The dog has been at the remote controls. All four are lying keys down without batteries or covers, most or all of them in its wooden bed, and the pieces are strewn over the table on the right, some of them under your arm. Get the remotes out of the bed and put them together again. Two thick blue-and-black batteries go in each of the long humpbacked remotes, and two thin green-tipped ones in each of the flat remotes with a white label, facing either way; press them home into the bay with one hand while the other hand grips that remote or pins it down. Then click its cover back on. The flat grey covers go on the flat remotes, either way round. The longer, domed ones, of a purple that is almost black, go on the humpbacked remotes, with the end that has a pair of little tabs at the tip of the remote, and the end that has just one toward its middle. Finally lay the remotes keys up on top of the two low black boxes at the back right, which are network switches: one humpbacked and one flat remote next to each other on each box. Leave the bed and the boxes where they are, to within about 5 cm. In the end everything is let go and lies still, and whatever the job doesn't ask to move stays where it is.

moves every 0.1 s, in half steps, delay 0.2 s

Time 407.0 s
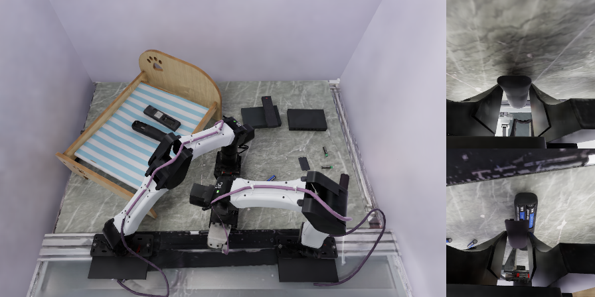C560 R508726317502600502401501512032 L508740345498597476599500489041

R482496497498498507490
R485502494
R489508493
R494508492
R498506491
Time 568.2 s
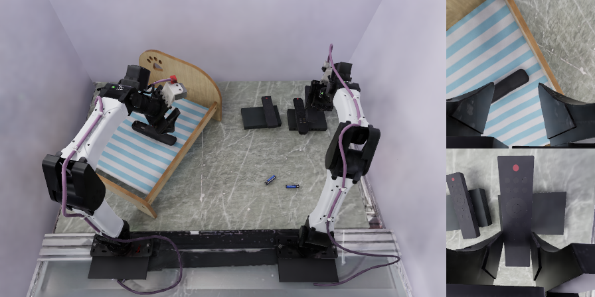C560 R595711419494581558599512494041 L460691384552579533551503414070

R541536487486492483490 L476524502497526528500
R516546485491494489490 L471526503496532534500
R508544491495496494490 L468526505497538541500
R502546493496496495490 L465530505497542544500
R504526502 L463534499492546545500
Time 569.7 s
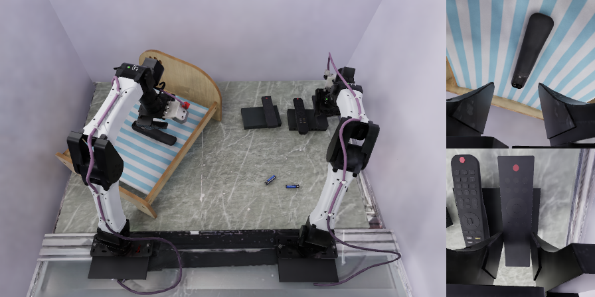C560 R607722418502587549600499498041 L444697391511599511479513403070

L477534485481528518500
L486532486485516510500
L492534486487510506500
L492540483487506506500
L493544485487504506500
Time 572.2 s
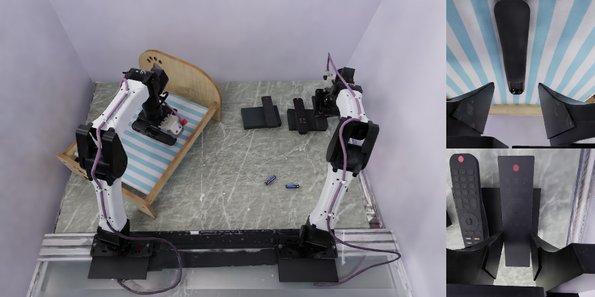C560 R607723418502587549600498499041 L440706389499600498457498410070

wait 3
R493512501 L502506509
R488528502 L503514513
R488536502 L503532513
R492544499 L504548512
R498544494 L503556510
R503542495 L502560506
R503534495 L503540510506500498500
R503528495 L503526513509500498500
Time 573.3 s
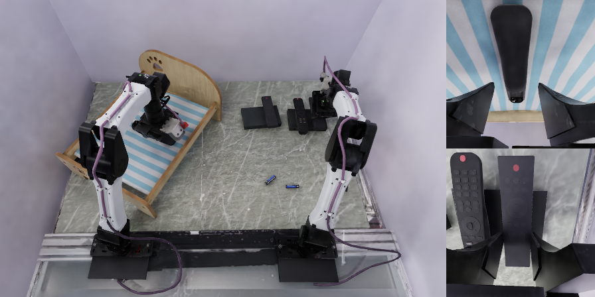C560 R605726419502587550600498500041 L440712389499600497457496410070

R503524495 L504512512509500498500
R502520493 L502506509506500498500
R504520492 L502502506
R502520490 L500502503
R502520490497502503515 L501502504504500499460
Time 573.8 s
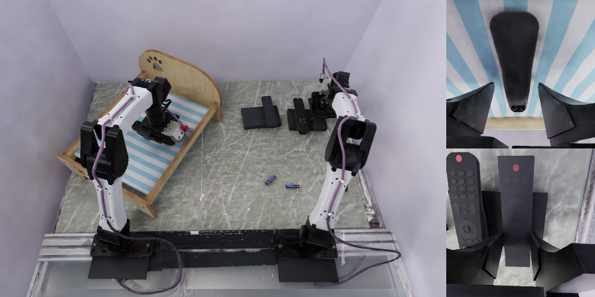C560 R605728419502586550600498500041 L441717390499600498457498410070

R502518490497502503515 L501500502503500500460
R503510495498502501515 L500498500502500499460
R502506496 L500496500502500499461
R503506495 L498496501502500499461
R502504496 L501496502502500499461
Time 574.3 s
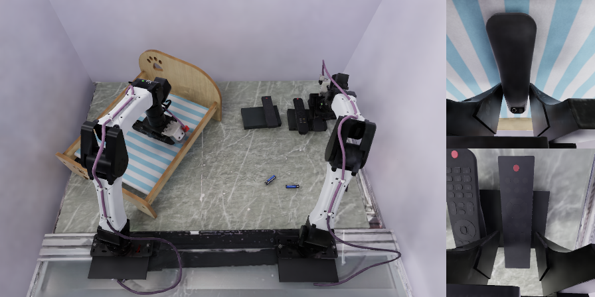C560 R605730419502587550600498500054 L441718390499600498457498410039

R502504496 L501496502
R499488496 L500466500
R499472496 L500436500
R500458497 L499406498
R499458498 L499416498
R500422503 L521418478500488500490
R499392506 L544422459496476501490
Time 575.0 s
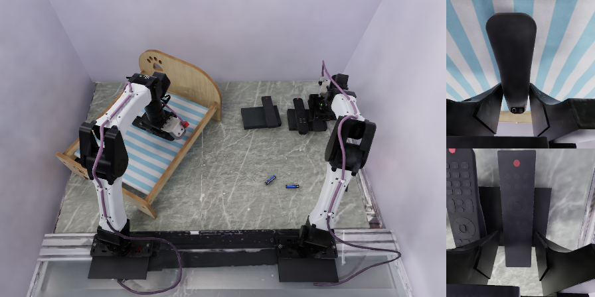C560 R604730418501588548600499500054 L441710392500600502457502410039

R477396488499506506486 L562422453499468498490
R451418468493514511486 L576432454502464496490
R431448443485520517489 L564464449497460497490
R416454431484522518500 L555474451497456497490
R410454426485524517500 L556472458501454494490
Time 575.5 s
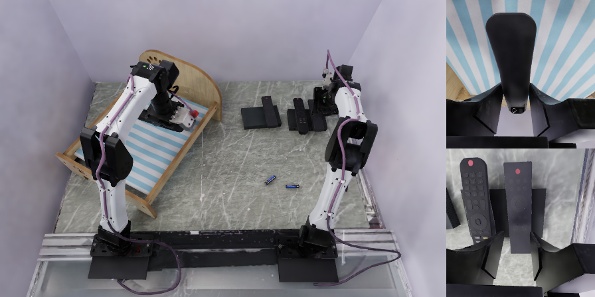C560 R604721418501588548600501497042 L450697390502600506465507407039

R417456428486526514500 L557472462503456495490
R425458429486528514500 L561476461503456495490
R428464427484530513500 L563480460502456493490
R433470426484530513500 L560482462502456493490
R433474420483530511500 L561488464501456494490
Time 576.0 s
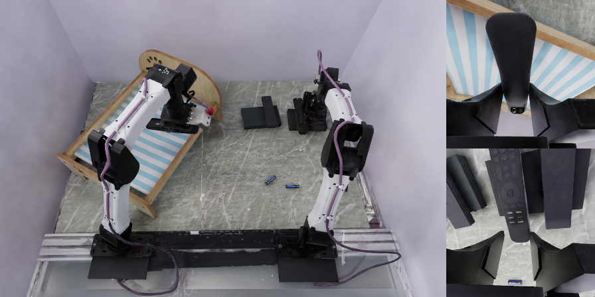C560 R587720407496593537598511481041 L463694381504600507488507401039

R435474419485530510500 L564494464499454496490
R439474421483530508500 L561500467496456495490
R442476418485530507500 L565512466493456498490
R446480417484532505500 L566520465492454499490
R449484415483532504500 L565522466492456499490
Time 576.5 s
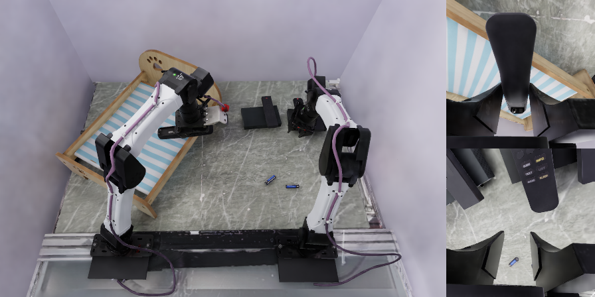C560 R575721394494596526592515464041 L475692374508599510509509401039

R454486414483532504500 L568526463493456498490
R455490413483534501500 L568528460493456498490
R460492412483532501500 L566528465495456497490
R463494409483532498500 L572534465495456497490
R466498410482534497500 L579540467495454497490
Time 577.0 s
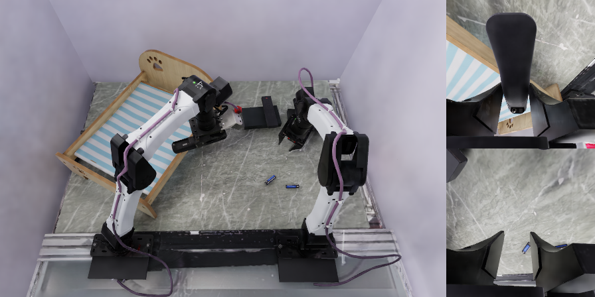C560 R566724379494599516583514446041 L486696366508599507531504405039

R470500411482532497500 L580540472496456495490
R474506410482532494500 L583544469496458498490
R479512409484532493500 L583546466496458498490
R483514411482532491500 L582546468494458499490
R490516439489524493500 L579552464494458502490
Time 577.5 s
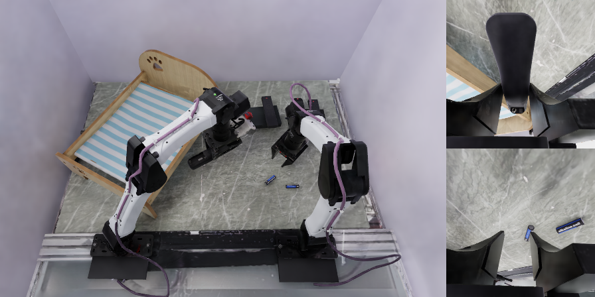C560 R559728364496600506572507431041 L498703359506600504550500414039

R496518470495516494500 L577556461494458502490
R501522489501508494500 L571558458494460505490
R503514497503504495500 L550540470494424502490
R503506497 L534522485496388498490
R503498495 L515508496495356497490
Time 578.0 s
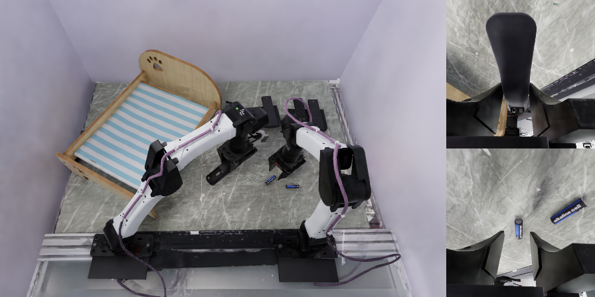C560 R557734355498600500563501422041 L512713351504600501568498426039

R504496492498498494500 L505502503493340495490
R504496489496498495500 L504486512498332491490
R504496489496498495500 L511468517504328489490
R502496490 L535482505505364491490
R502496490 L555508489505402496490
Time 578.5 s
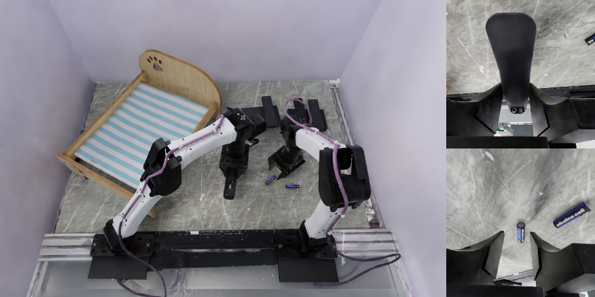C560 R557734356499600502563502422041 L513719347500600498600500496039

R501496492 L554526485502438499490
R502496493 L551554474500458503490
R502496496 L545576469498468504490
R500496500 L535582477498474507490
R498496501 L524582488499482506490
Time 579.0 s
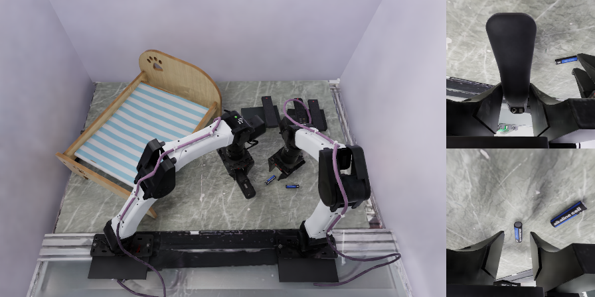C560 R557734355500600501563500422041 L520717346504600502590495543039

R500496503 L517572499500488503490
R500496503 L507566502501492502490
R500496503 L505548503501494502490
R500498503 L507542505503494503490
L508536507
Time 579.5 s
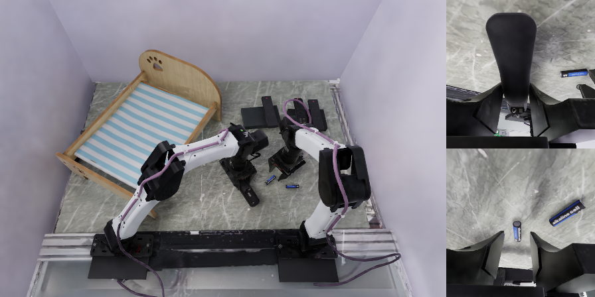C560 R557734355501600500563500422041 L523729342502600501586498551039

L505538503
L500542500499496506490
L498544501499496506490
L500538500499498506490
L500534500499498506490
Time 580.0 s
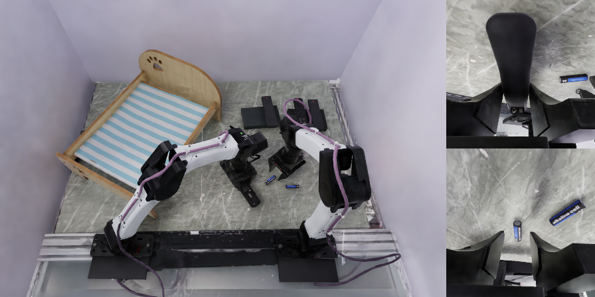C560 R557734355500600501563500422041 L524733342504600502586496552039

L500532500499498506490
L497530500499498506490
L496528498499498508490
L496526498499498508490
L497524500499498508490
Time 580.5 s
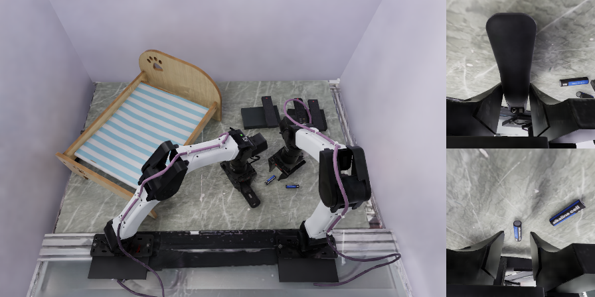C560 R557734355500600501563500422041 L524735342505600502585495552039

L497518500499498506533
L497512500499498506533
L499508498499498506532
L498506501499498506500
L498506501499498506500
